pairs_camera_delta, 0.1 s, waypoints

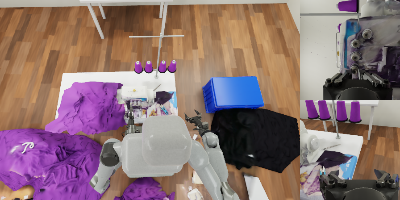R 327 96 1224, -25 -54 80, 96 -28 10, 89. L -159 47 1270, -3 -95 31, -1 31 95, 18. Camera 1403, 1 -31 -95

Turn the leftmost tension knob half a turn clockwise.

L: position x=+0 y=+0 z=+0 rotation rx=-0.2 ry=+0.2 rz=+0.0 grip=+16
